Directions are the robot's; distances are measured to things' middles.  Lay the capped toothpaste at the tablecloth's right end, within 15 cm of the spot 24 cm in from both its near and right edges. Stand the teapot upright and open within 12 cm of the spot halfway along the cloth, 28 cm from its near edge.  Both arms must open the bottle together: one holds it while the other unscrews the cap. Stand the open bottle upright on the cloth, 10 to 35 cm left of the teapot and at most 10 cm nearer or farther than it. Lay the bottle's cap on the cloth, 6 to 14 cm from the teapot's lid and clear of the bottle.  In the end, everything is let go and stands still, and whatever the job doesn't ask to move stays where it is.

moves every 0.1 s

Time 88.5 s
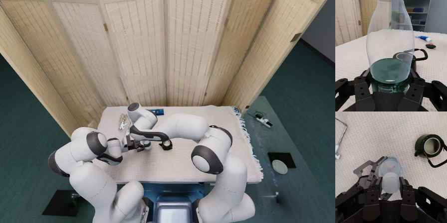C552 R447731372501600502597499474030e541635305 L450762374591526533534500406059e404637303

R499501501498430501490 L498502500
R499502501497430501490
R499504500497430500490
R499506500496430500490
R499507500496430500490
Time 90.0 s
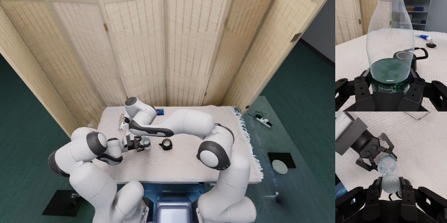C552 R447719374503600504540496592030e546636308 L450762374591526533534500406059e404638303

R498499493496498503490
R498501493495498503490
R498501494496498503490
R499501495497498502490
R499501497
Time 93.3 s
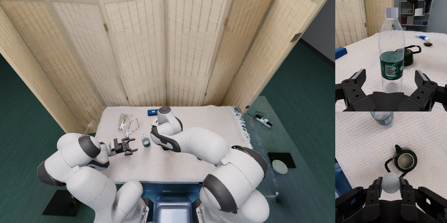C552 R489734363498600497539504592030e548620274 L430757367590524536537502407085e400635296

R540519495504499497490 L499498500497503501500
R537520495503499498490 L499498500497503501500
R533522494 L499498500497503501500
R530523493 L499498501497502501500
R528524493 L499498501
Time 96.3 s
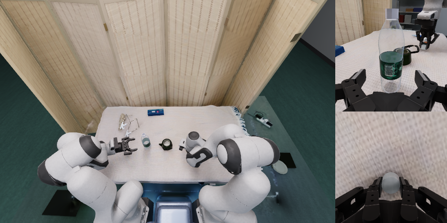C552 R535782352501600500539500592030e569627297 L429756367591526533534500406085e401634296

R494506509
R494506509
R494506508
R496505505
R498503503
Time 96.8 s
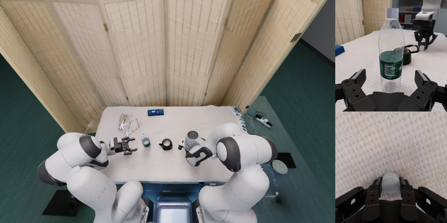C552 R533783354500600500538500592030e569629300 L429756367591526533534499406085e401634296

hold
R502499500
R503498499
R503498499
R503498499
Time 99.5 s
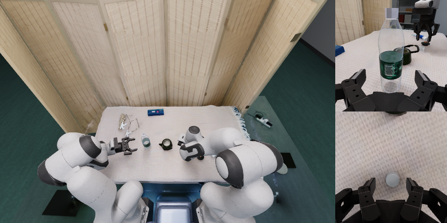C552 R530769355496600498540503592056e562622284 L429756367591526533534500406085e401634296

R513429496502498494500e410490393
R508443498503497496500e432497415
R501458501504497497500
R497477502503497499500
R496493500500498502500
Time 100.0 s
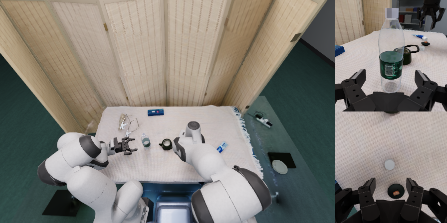C552 R534753354504600502539497592056e540620259 L429756367591526533534500406085e401634296

R495501499498498504500
R494503499498498505500
R493502500498498505500
R492502501498499504500
R493502501499499503500
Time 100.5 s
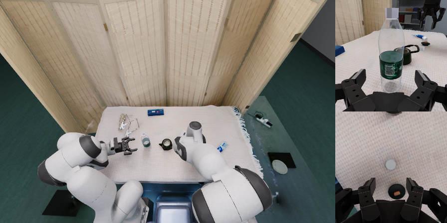C552 R534753353502600500538499592056e540620260 L429756367591526533534500406085e401635296

R494500502
R495498503
R497497504
R499498503
hold
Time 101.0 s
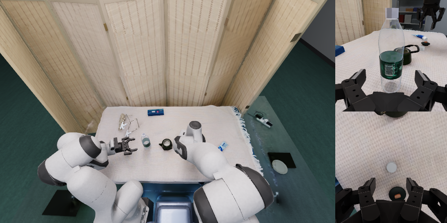C552 R533753354500600500538500593056e541620261 L429756367591526533534500406085e401635296

hold
hold
hold
hold
hold
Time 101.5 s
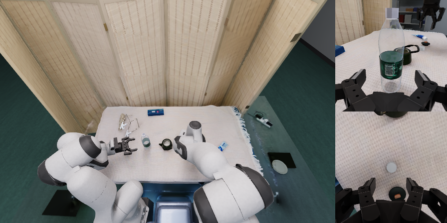C552 R533753354500600500538500593056e541620261 L429756367591526533534500406085e401635296

hold
hold
hold
hold
hold
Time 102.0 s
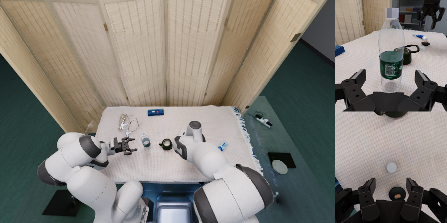C552 R533753354500600500538500593056e541620261 L429756367591526533534500406085e401635296

hold
hold
hold
hold
hold
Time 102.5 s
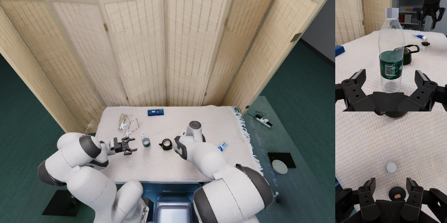C552 R533753354500600500538500593056e541620261 L429756367591526533534500406085e401635296

done
